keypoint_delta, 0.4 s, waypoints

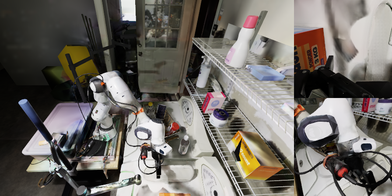R 66 889 370, 2 88 -47, 0 47 88, 84. Camera 1004, 0 63 78, 100 0 0

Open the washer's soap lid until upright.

R508494465496502505493497497
